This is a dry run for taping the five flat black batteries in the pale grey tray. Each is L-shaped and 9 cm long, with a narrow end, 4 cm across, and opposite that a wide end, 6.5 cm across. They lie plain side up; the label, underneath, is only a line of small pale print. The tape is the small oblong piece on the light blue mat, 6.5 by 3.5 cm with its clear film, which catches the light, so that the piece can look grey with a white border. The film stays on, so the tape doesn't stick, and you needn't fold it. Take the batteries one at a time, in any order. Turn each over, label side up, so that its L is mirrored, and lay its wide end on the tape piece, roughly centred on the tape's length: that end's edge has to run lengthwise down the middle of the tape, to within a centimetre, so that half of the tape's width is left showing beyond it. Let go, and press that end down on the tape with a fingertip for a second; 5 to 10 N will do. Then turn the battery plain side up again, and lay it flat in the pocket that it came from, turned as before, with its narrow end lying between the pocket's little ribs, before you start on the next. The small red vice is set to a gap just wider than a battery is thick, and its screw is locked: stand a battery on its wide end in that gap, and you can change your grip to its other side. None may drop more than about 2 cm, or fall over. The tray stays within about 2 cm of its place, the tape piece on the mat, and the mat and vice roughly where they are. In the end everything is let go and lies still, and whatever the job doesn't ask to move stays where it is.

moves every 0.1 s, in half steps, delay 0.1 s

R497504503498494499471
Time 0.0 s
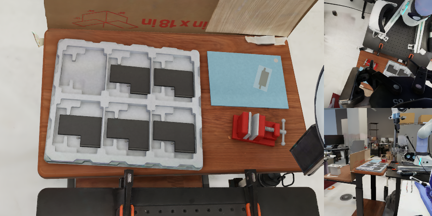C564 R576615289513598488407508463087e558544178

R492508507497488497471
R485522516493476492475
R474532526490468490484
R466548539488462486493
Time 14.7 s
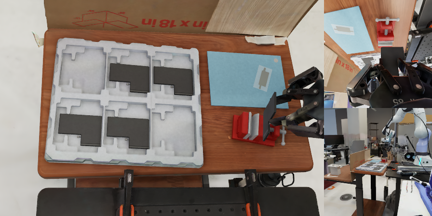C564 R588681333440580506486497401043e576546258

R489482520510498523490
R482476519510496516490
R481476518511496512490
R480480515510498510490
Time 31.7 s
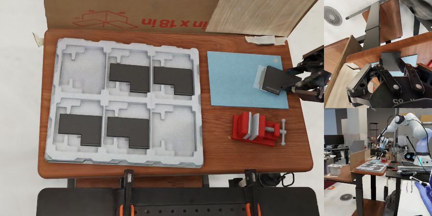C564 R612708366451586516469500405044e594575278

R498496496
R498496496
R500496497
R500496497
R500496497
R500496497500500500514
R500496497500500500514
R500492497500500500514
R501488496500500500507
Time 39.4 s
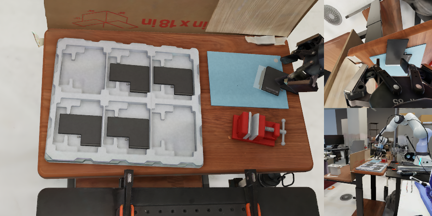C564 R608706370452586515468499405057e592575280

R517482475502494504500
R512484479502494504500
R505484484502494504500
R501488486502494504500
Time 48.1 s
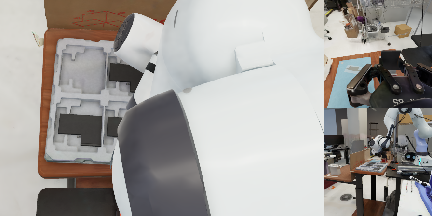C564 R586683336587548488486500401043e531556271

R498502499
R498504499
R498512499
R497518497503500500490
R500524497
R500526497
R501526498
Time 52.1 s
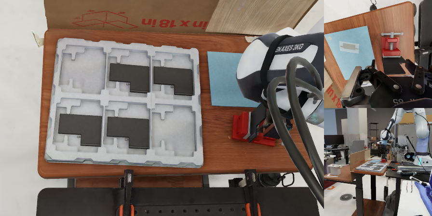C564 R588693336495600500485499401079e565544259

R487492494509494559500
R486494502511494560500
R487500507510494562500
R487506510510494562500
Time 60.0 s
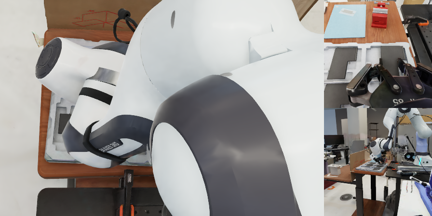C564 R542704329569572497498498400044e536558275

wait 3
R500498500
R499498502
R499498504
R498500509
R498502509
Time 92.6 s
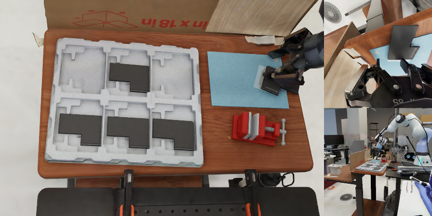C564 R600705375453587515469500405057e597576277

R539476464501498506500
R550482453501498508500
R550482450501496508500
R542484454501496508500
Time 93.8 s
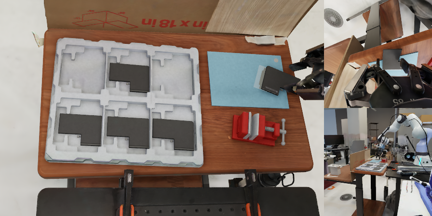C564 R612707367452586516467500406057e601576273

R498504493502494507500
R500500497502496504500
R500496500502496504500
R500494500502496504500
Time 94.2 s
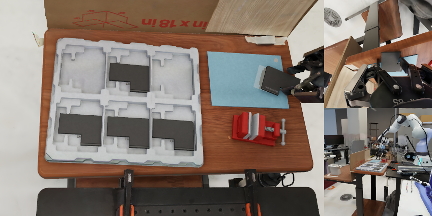C564 R612709366451586516467499405057e602577273

R500494500502496504500
R500494500502496504500
R500494500502496504500
R500494500502496504500
R500494500
R500494503
R498496506
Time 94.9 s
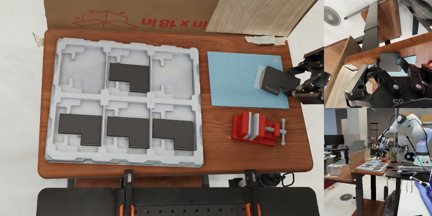C564 R612708365450585515469499405057e602577273

R498496506
R496498505
hold
hold
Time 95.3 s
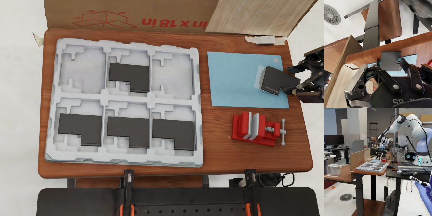C564 R612708366449585516469499405057e602577273

hold
hold
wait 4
R500498500500500500460
R500498500500500500460
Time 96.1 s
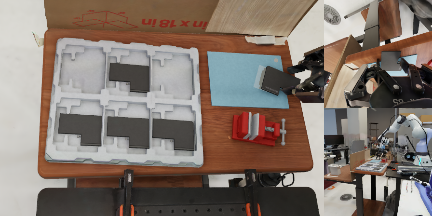C564 R612708366450585516469499405055e602577273

R500498500500500500460
R500498500500500500460
R500498500500500500460
R500498500500500500460
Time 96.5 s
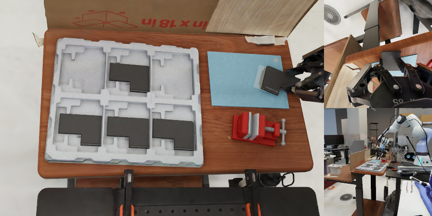C564 R612708366450585516469499405044e602577273

R500494500
R500490500
R500478500500500497490
R501466498499500494490
R500448497495498481490
R498432493492496465490
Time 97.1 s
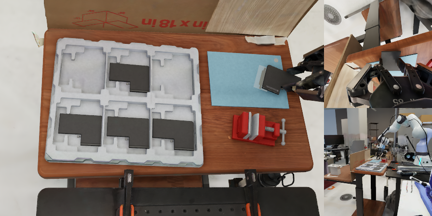C564 R612706367450585516469500405044e600575274

R491418480488496452490
R484408469485496442490
R473404453484496436490
R469404439486498435490
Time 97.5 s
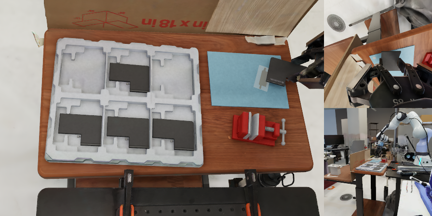C564 R611697368466594510473501404044e591567273

R464412427487498436490
R459420421489498437490
R457436417490498438490
R453446418492498440490
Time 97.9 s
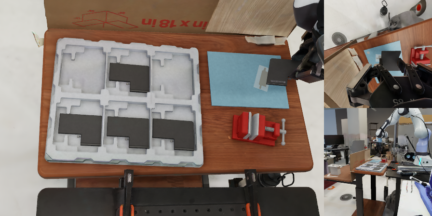C564 R606686362496600501476500403044e575554269

R450462422494498441490
R449474426495496442490
R449482429497496443490
R450488432497496443490
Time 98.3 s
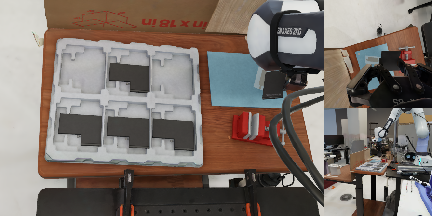C564 R599681352526596495479500402044e563547264

R451488430494496444490
R453484431494494444490
R458482441494494444490
R463482447494494444490
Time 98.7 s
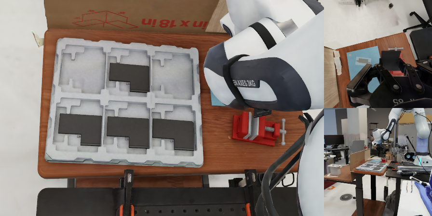C564 R591681343552585490482500402044e555545262

R478484464497496459490
R484488475498494458490
R492492481498494455490
R496494486494492449490
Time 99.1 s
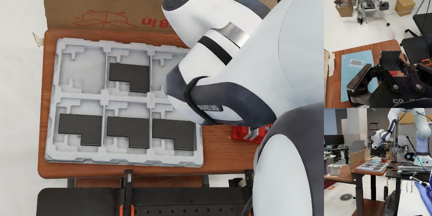C564 R587679337569571487483499401044e548546263

R492498494494492447490
R494500508498492458490
R497502516501492470490
R502506520502494481490
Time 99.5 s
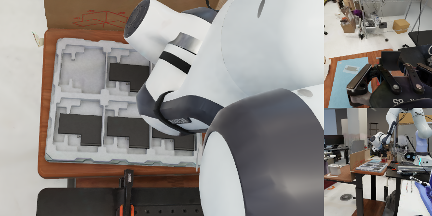C564 R586678333583554486485497401044e543549267

R505506519504496488490
R505510517506496492490
R503512515505496494490
R502516514505494494490
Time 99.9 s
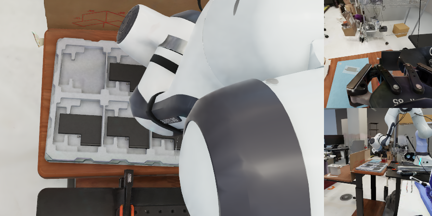C564 R586680334585550485485497401044e541552270

R502516514505494497490
R500518513505494497490
R499518514505494497490
R499514514507494498490
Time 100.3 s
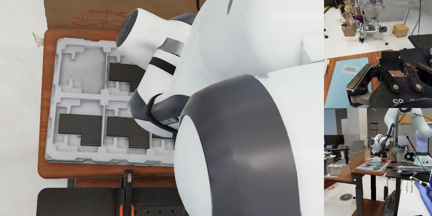C564 R586682334586549485485496401044e540553271

R497510516507494498490
R497508516507494498490
R497506516507494498490
R497506516507494498490
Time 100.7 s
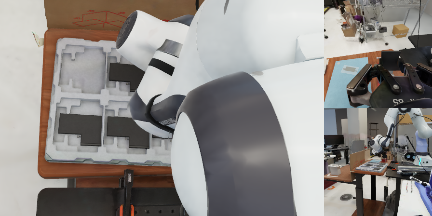C564 R586683334586549485485497401044e540554272

R496506512506496499490
R497508507
R499506504
R503504503
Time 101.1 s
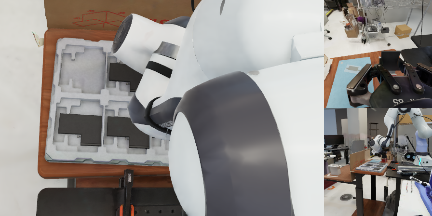C564 R586683335587548488487499401044e540554272

hold
hold
hold
hold
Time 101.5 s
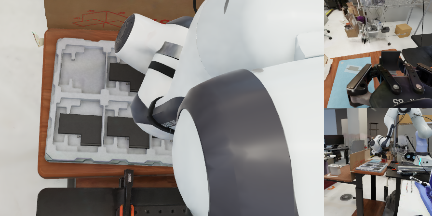C564 R586683336587548488487500401044e540555272

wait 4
R498500499
R498502499
R498510499
R496516499501500498490
R497524497
R498528499
R499528502
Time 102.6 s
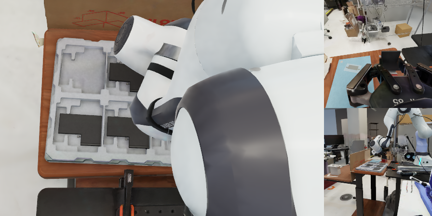C564 R586685335587549488487500401044e540555273

R499520504
R499520504
R499520504
R500518503
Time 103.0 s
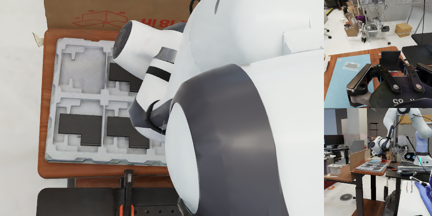C564 R586688335587549488487500401044e539557275

R502516504
R502514504
R502510504
R502506504
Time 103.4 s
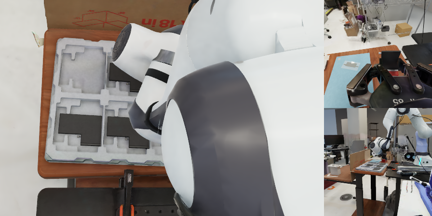C564 R586690335587548488487500401044e539558276

R502504504
R502504504
R500504503
hold
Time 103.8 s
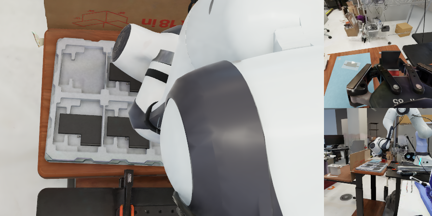C564 R586690335587548489487500401044e539558276

hold
hold
hold
hold
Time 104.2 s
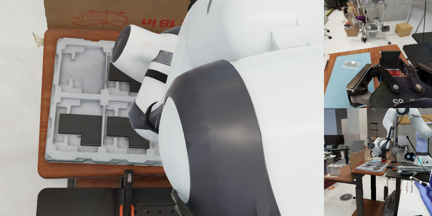C564 R586691335587548489487500401044e539559277

hold
R500498500500500500535
R500498500500500500535
R500498500500500503535
R501498498499500504527
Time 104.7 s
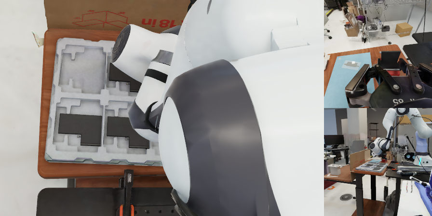C564 R586691336587548489487501401060e539559276

R501498498502500517518
R500498497503500531510
R502494494503500544500
R504486485503500554500
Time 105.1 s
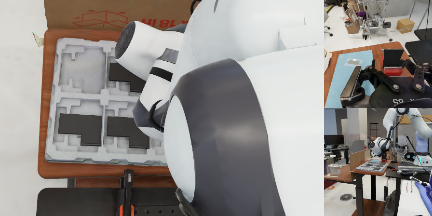C564 R585692338584554491488502401078e541557275

R505484478502500558500
R500484472502500561500
R497486469502500561500
R494490469502500561500
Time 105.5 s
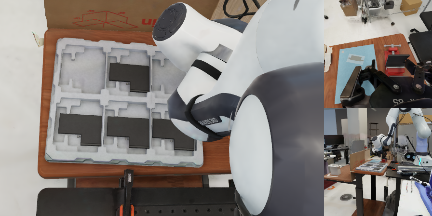C564 R587692339564577494487503401079e550550268

R491492473502500561500
R490494474502498561500
R489494478504498559500
R488494480504498559500
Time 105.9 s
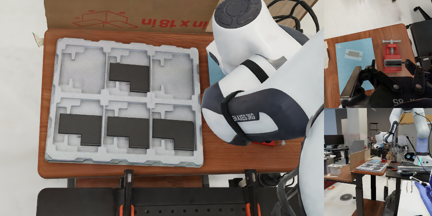C564 R588692338542590495486501401079e557546263

R487494482505496558500
R487494484505496558500
R487496487508496557500
R489496488508496557500
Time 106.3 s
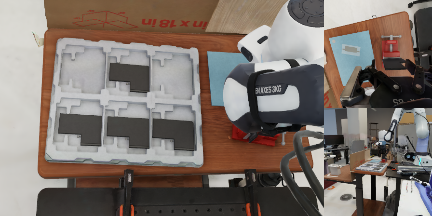C564 R587692337515599497485499401079e564544259

R488496490509496556500
R489496491509494556500
R486496492508494557500
R483496496506494559500
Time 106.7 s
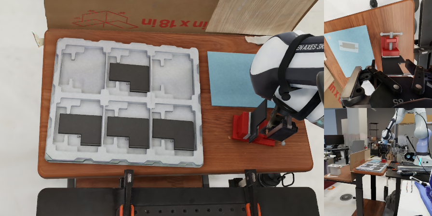C564 R588692335488599502485500401079e571544257

R482498506508494560500
R481502511510494562500
R480504515511496563500
R481506518511496566500
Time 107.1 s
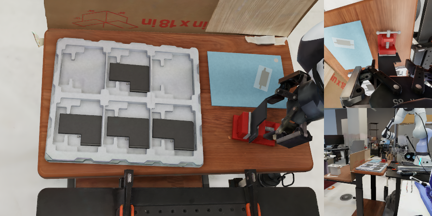C564 R589692333463593504486498401079e578546256

R478504521511496566500
R478502524514496565500
R479498527513498557500
R479496529514498550500
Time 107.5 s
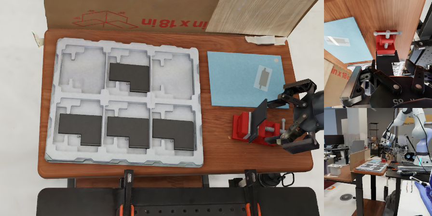C564 R589693332440580505487496401079e589552258

R479492529512498536500
R479488529511498524500
R477484528509498518500
R476480524510498513500
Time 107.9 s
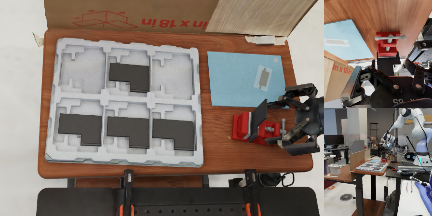C564 R589695333430571507487496401079e596558260

R478478521508498512500
R481480518508498512500
R486484512505500509500
R492490507505500507500
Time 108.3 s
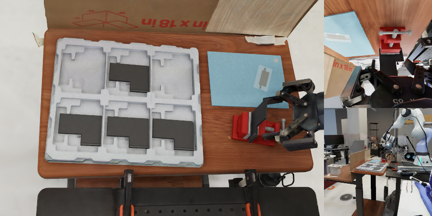C564 R587693335427568508488498401079e596558260

R497498503
hold
hold
hold
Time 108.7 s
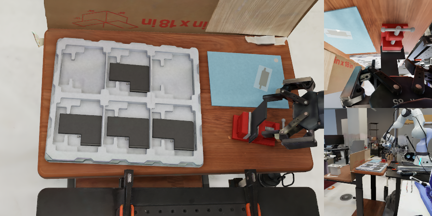C564 R586692335426566509488500401079e597558260

hold
hold
hold
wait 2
R501500498498500499460
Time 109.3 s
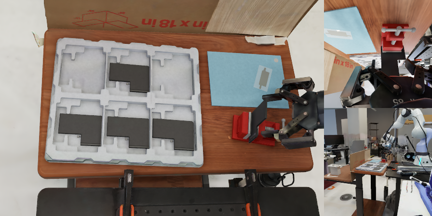C564 R586693336426566509488500401079e597559260

R501498498498500499460
R501498498498500499460
R500498497498500499460
R500498497498500499460
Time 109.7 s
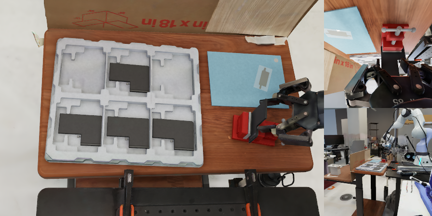C564 R586693336426566509488500401052e597559260

R500498497498500499460
R500500497498500499460
R500500497498500499460
R500494497498500499460
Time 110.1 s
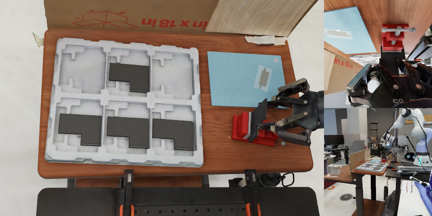C564 R586693336426566509488500401044e597558260

R500490497
R500476497
R500462497
R500446497
R498436496
R497442495499500494490
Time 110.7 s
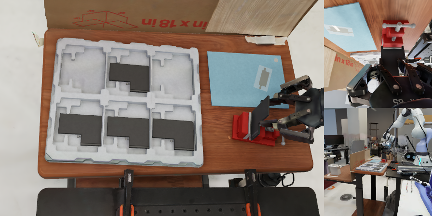C564 R586688336426566509488500401044e595556259

R494450495498500490490
R483468496496500476490
R473482499494498462490
R459494506494498449490
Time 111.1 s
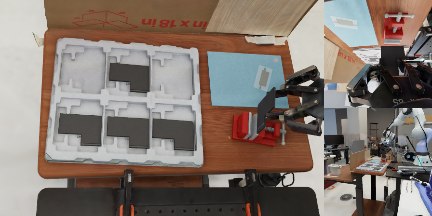C564 R586682338430571509488501401044e589552257

R450500511494496441490
R439500515494496437490
R435498520494496437490
R434498524497498436490
